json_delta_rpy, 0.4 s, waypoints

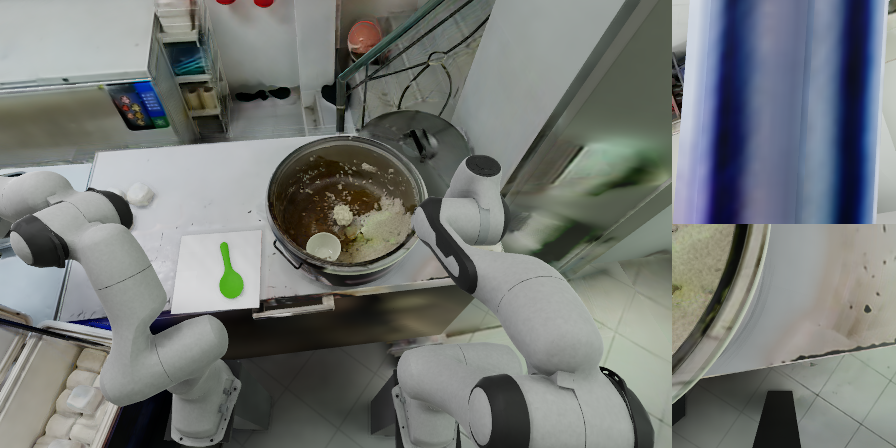R 344 -323 577, -1 0 -100, -1 -100 0, 46. L 129 913 539, -100 7 1, -6 -94 33, 61. Camera -165 -37 1478, 50 0 -86, 4 -100 2

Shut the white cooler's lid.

{"right": {"position": {"x": 0.0, "y": -0.1, "z": 0.1}, "rotation": {"roll": 0.1, "pitch": 0.0, "yaw": 0.0}, "grip": 0.60}, "left": {"position": {"x": -7.5, "y": -48.3, "z": 16.1}, "rotation": {"roll": 11.9, "pitch": -1.5, "yaw": 0.2}}}
